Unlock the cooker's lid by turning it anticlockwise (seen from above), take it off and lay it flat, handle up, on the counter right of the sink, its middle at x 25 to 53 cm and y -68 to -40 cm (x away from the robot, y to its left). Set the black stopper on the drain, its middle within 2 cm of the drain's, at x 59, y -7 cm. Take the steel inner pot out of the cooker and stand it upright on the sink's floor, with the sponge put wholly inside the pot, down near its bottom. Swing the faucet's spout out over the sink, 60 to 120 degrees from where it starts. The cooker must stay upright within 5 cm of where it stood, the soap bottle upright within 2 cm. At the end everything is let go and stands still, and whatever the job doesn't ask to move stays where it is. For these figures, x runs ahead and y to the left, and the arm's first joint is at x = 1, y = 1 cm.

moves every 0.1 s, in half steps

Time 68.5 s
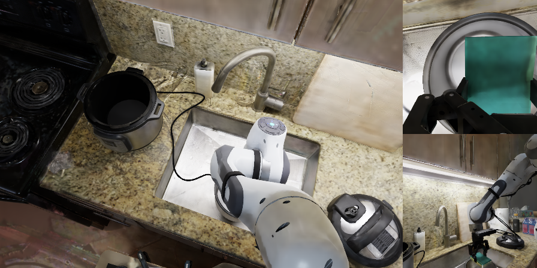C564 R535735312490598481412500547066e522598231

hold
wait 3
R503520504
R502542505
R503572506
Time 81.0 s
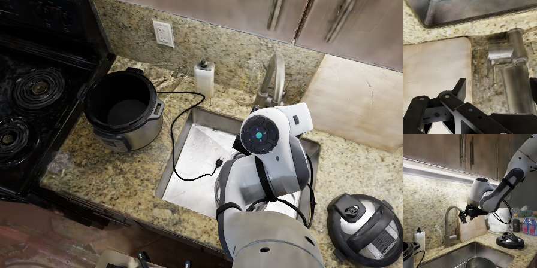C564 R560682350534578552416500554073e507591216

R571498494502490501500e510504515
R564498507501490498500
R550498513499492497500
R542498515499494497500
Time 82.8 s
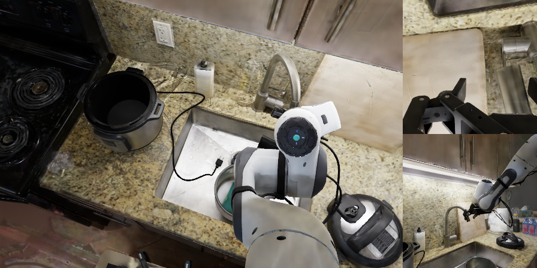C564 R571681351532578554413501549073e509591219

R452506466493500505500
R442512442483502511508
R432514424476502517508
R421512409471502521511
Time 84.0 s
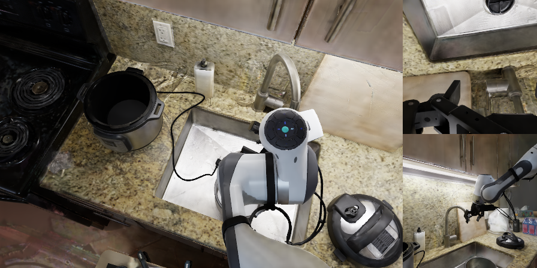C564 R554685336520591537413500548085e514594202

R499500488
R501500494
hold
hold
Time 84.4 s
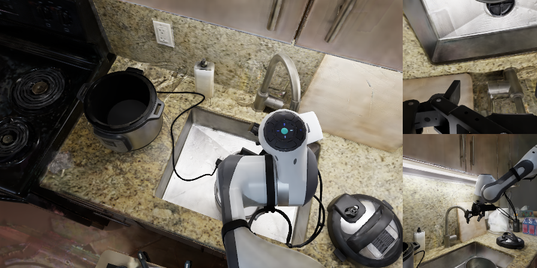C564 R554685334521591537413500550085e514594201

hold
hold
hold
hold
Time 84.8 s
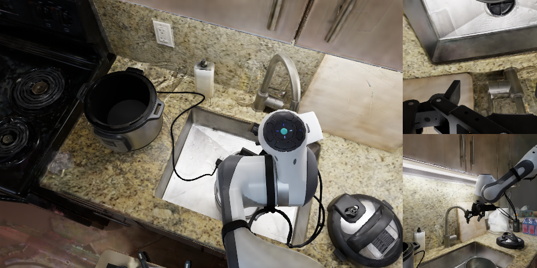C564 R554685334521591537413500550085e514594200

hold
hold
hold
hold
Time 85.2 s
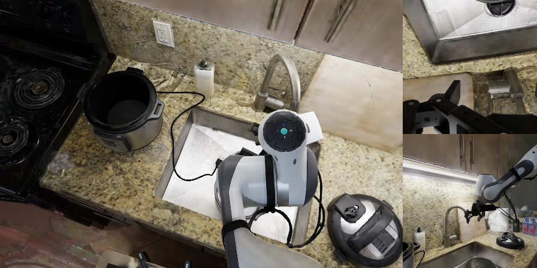C564 R554685334521591537413500550085e514594200

hold
hold
hold
hold
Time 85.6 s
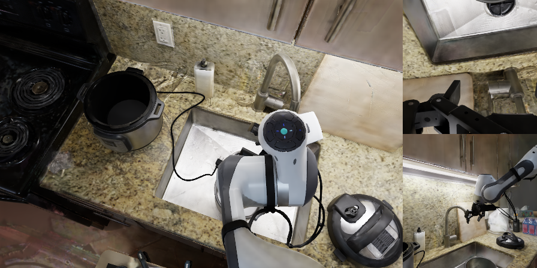C564 R554685334521591537413500550085e514594200

hold
hold
hold
hold
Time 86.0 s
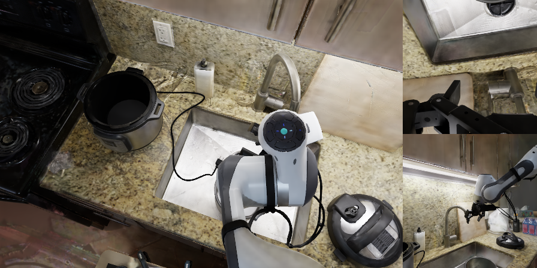C564 R554685334521591537413500550085e514594200

done
